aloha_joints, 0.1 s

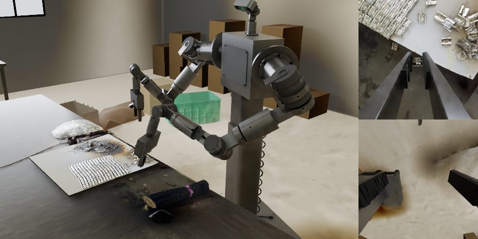R joints 120 -59 -70 -101 11 139 -8, 414 -540 70, -1 -1 -100, 2 -100 1, 96. L joints 36 95 -34 -59 -29 87 -22, 547 48 37, 24 -20 -95, -69 -72 -2, 15. Camera 944 1675 877, -32 -88 -34, -94 34 0
[0.637, 1.656, -0.592, -1.031, -0.508, 1.516, -0.376, 0.15, 2.094, -1.034, -1.230, -1.770, 0.190, 2.422, -0.148, 1.00]

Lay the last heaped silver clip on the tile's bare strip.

[0.635, 1.684, -0.585, -0.940, -0.465, 1.373, -0.419, 0.12, 2.094, -1.034, -1.230, -1.770, 0.190, 2.422, -0.148, 1.00]
